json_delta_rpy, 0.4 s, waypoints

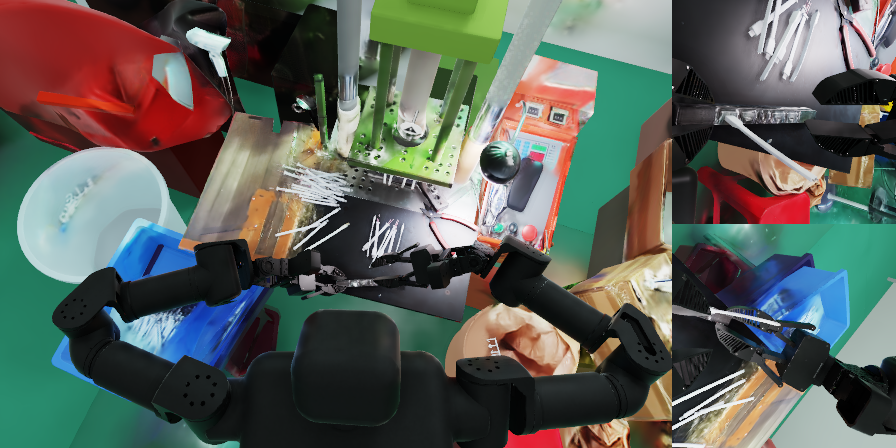R 300 -78 88, -2 89 -46, 86 25 44, 28. L 292 12 23, 4 -76 -64, -100 -6 0, 17. Camera 2 2 1146, 37 2 -93, 0 -100 -2

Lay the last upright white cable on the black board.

{"right": {"position": {"x": -30.6, "y": 28.8, "z": -7.2}, "rotation": {"roll": 16.1, "pitch": 11.8, "yaw": -3.4}, "grip": 0.31}, "left": {"position": {"x": 0.7, "y": 0.1, "z": 0.0}, "rotation": {"roll": -0.3, "pitch": -0.1, "yaw": -0.6}, "grip": 0.00}}
